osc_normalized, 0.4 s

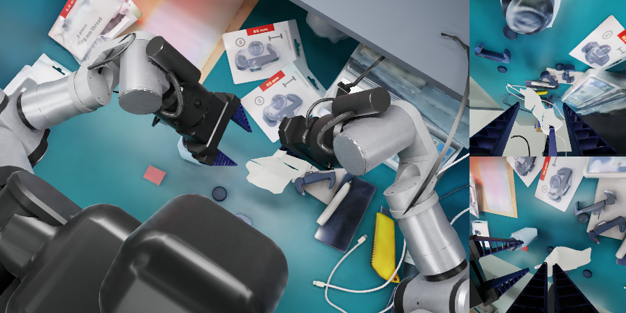R 351 4 197, -3 44 -90, 8 -90 -44, 9. L 315 80 169, 10 -55 -83, 99 17 0, 69. Camera 87 -59 1286, 18 12 -98, 55 -84 0

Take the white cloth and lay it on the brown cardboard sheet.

[0.003, 0.000, 0.000, 0.000, 0.000, 0.000, 1.00, 0.000, 0.000, 0.000, 0.000, 0.000, 0.000, -0.36]
